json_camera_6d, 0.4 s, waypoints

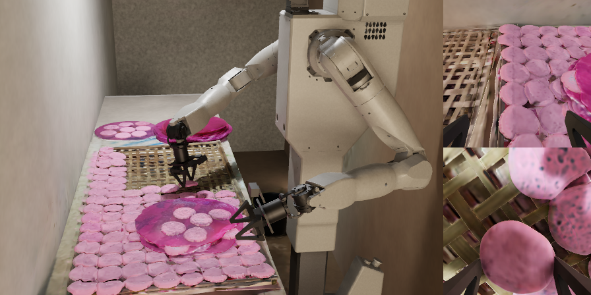R -138 135 2127, 19 95 25, -45 31 -84, 67. L 43 228 1504, -91 40 0, -15 -34 93, 89. Camera 909, 0 -94 -34
{"right": {"position": [-0.138, 0.135, 2.127], "rotation": [0.873, -0.046, -0.485, -0.449, 0.311, -0.838], "gripper": 0.067}, "left": {"position": [0.043, 0.228, 1.504], "rotation": [-0.377, -0.849, -0.369, -0.147, -0.338, 0.929], "gripper": 0.089}}

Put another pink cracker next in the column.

{"right": {"position": [-0.140, 0.145, 2.135], "rotation": [0.873, -0.045, -0.485, -0.450, 0.309, -0.838], "gripper": 0.066}, "left": {"position": [0.043, 0.228, 1.503], "rotation": [-0.377, -0.849, -0.369, -0.147, -0.338, 0.929], "gripper": 0.089}}
